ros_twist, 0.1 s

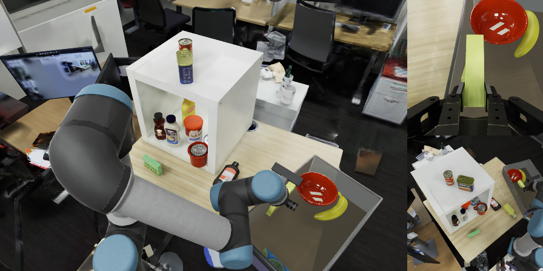R 423 -342 170, 51 -14 -85, -26 -97 0, 23. Camera -135 -339 975, 62 32 -71, 46 -89 0

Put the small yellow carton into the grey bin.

twist: {linear: {x: -0.038, y: -0.045, z: -0.135}, angular: {x: 0.00, y: 0.00, z: 0.03}}
gripper: {position: 0.000}
